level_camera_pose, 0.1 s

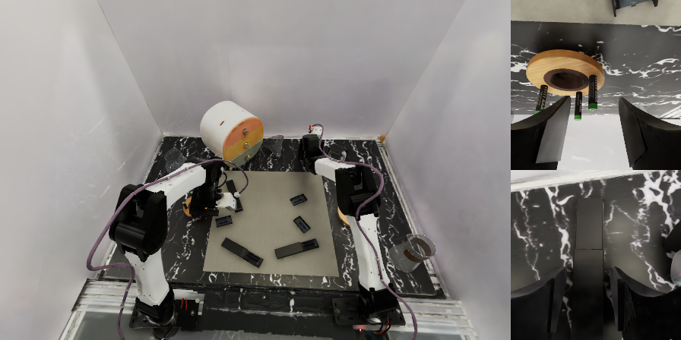R 235 794 725, 19 48 85, 98 0 -22, 50. L -242 748 412, -18 98 0, 1 0 -100, 54. Camera 817, -2 78 62, 100 3 0
R559698431519548585598500478050 L440687353482598500501500400054

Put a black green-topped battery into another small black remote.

R559694432519547586598501478050 L440687354482598500500500400050
